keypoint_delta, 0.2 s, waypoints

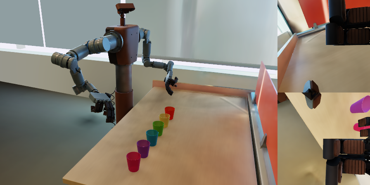R -207 652 1366, -15 99 -2, -15 0 99, 113, tips -76 -53 120, -109 -178 111, -87 -195 105, -14 -81 61, 6 -92 52. L 351 755 2218, 88 46 -3, -9 11 -99, 146, tips -81 47 121, -118 210 87, -92 222 83, -12 83 61, 8 92 53. Base. Head -31 54. Camera 842, 0 34 94, 100 0 0

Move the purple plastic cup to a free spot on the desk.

R500500500501500496499500504t501499500i501501500m500501500r500500500l500500500 L500500500501499504500500495t501500500i500500500m500500500 B490500500
